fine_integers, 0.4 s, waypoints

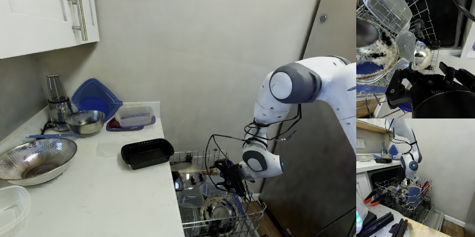R 570 110 -164, 59 55 -59, 54 27 80, 88. Camera -110 522 516, 87 -26 -42, -27 -96 4
57045,11009,-16443,12139,22584,12374,8760

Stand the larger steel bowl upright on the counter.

57933,11095,-18377,12881,22113,11769,8760
